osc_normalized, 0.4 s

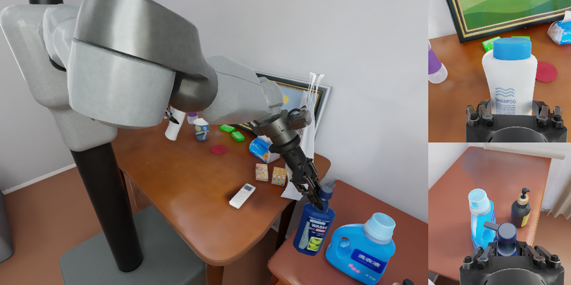R 360 -657 199, 22 -57 -79, -94 -35 -1, 33. L 398 98 154, 65 -20 -73, -30 -95 -1, 71. Camera -108 -781 614, 56 65 -51, 76 -65 0

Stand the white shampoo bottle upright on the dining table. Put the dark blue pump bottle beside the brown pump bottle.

[0.025, -0.462, -0.221, 0.006, 0.004, -0.581, 1.00, -0.040, -0.691, 0.020, -0.147, -0.247, -0.554, 0.30]
